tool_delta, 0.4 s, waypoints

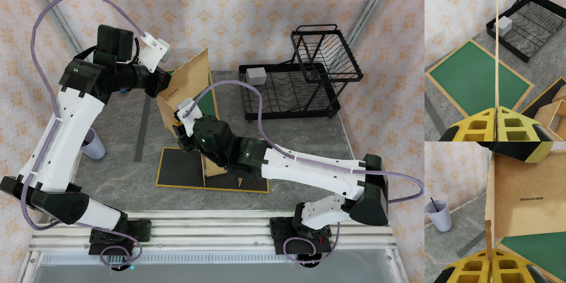R -94 535 365, -66 30 69, 72 0 69, 2. L -126 480 479, 51 62 60, 75 1 -66, 2. Camera 854, 0 87 49, 100 0 0

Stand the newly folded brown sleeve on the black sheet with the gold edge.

R501503493500500499498 L497506500496499500498
